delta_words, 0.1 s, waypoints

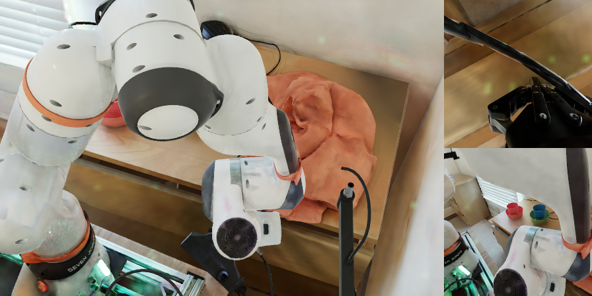R 27 1119 614, 0 84 54, -72 -37 58, 0. Camera 1059, 0 80 59, 100 0 0

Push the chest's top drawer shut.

R right 11 down 4 away 26 tipaway 1 tipright 1
